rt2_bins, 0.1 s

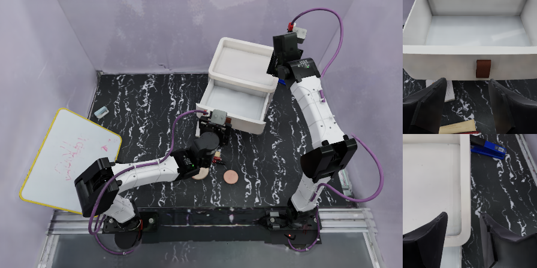R 469 -253 317, 79 -28 -55, -34 -94 -1, 40. L 293 -28 229, 93 -34 -12, -34 -94 1, 54. Camera -178 32 975, 50 0 -87, -1 -100 -1

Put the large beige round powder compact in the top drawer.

0 123 132 131 128 130 128 144 125 139 130 129 130 129 103
